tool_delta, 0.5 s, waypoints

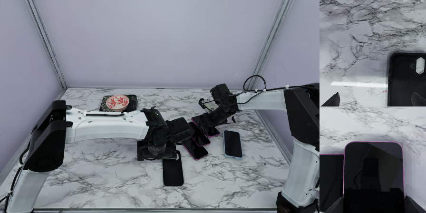R 228 607 589, -25 89 38, 90 7 42, 71. L -5 577 399, -2 93 36, 100 0 7, 89. Camera 645, 1 65 76, 100 -1 0

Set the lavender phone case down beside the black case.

R504428457493507512490 L535439491495501498501
